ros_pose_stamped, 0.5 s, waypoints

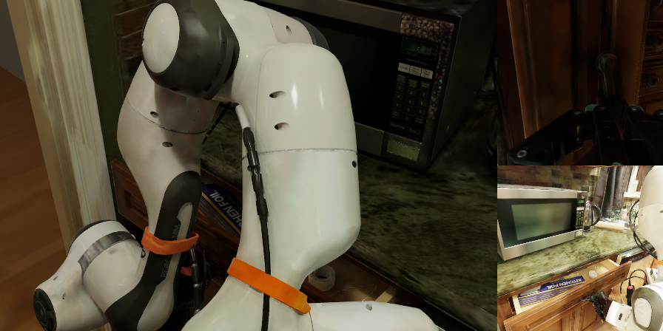R 432 182 -128, 72 -56 -41, -32 25 -91, 12. Camera -357 15 671, 81 10 -57, 12 -99 0
pose: {position: {x: 0.4321, y: 0.1817, z: -0.1285}, orientation: {x: -0.370, y: 0.754, z: -0.488, w: 0.239}}
gripper: {position: 0.0116}

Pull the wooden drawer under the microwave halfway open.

pose: {position: {x: 0.3655, y: 0.2326, z: -0.1264}, orientation: {x: -0.376, y: 0.755, z: -0.482, w: 0.238}}
gripper: {position: 0.0001}
